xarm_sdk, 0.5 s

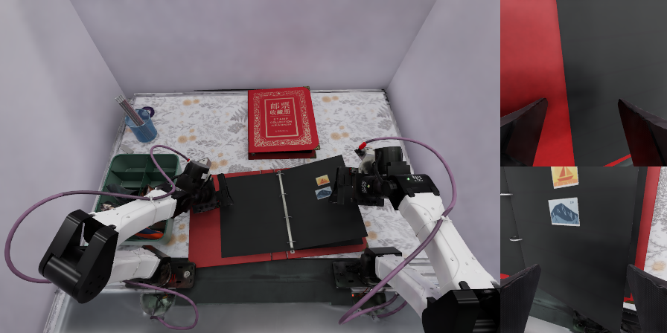R 196 -247 120, 43 29 -85, 6 -96 -29, 92. L 220 140 36, 43 -35 -83, 6 -91 41, 80. Camera -128 21 852, 52 2 -86, 0 -100 -2
right.set_servo_cartesian([196.1, -246.9, 119.8, -161.4, -25.6, -4.6])
right.set_gripper_position(843)
left.set_servo_cartesian([220.4, 139.7, 36.2, 153.5, -21.6, 13.9])
left.set_gripper_position(731)

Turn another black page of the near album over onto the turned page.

right.set_servo_cartesian([186.8, -172.4, 218.1, -141.0, -37.7, -24.7])
right.set_gripper_position(600)
left.set_servo_cartesian([210.2, 146.4, 37.4, 154.2, -19.4, 14.5])
left.set_gripper_position(737)
